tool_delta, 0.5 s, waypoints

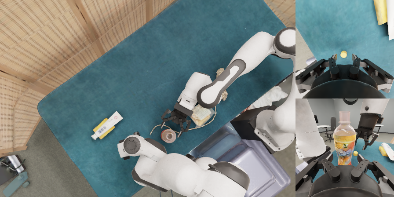R 109 1344 0, -46 30 -84, -88 0 48, 85. L -35 1373 -72, 9 99 -6, -28 8 96, 55. Camera 1444, 0 99 12, 100 0 0

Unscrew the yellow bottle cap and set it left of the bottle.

R502498458501500500499 L503501473500499500499
